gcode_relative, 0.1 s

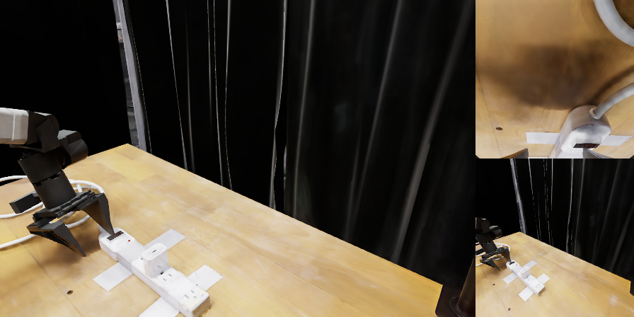R 477 89 49, 11 -36 -93, 98 20 4, 66. Camera 278 -422 456, 70 56 -43, 63 -78 1

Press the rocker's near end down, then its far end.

G91 G1 X2.6 Y0.4 Z-0.7 A0.1 B-0.3 C-0.1 S65.7
